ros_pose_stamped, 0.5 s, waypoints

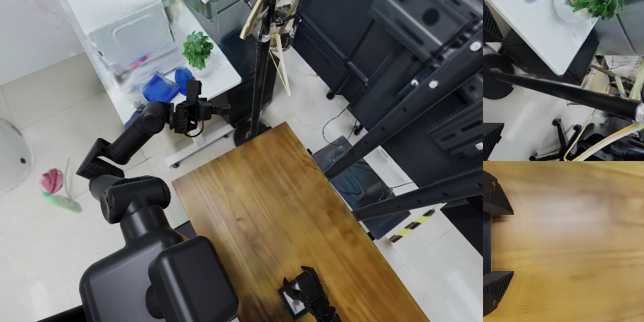R 302 -186 3, -1 42 -91, 100 -1 -1, 74. L 376 546 148, 64 37 -68, 60 -79 13, 99. Camera 178 8 1012, 17 29 -94, 87 -50 0
right_pose: {position: {x: 0.3023, y: -0.1864, z: 0.0028}, orientation: {x: -0.693, y: -0.688, z: -0.150, w: 0.157}}
right_gripper: {position: 0.0735}
left_pose: {position: {x: 0.3758, y: 0.5462, z: 0.1485}, orientation: {x: -0.859, y: -0.318, z: -0.395, w: 0.068}}
left_gripper: {position: 0.0988}

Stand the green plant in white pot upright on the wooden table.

right_pose: {position: {x: 0.3133, y: -0.2358, z: 0.0777}, orientation: {x: -0.691, y: -0.690, z: -0.154, w: 0.153}}
right_gripper: {position: 0.0931}
left_pose: {position: {x: 0.3797, y: 0.6844, z: 0.1521}, orientation: {x: -0.792, y: -0.363, z: -0.457, w: 0.180}}
left_gripper: {position: 0.1078}
